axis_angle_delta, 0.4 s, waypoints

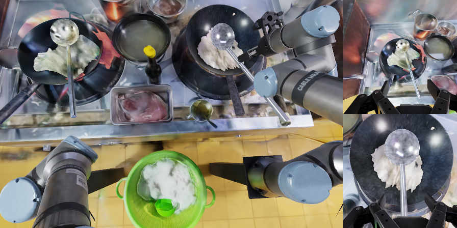R 494 -358 178, 31 15 -94, 43 -90 0, 87. L 376 455 485, 47 -3 -88, -2 -100 2, 87. Camera 81 -1 823, 26 -4 -97, -5 -100 3

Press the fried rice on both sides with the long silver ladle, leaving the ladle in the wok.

right position: 0.0 0.0 0.8; rotation: 0.66 -0.73 0.17 0.3; gripper: 8.8
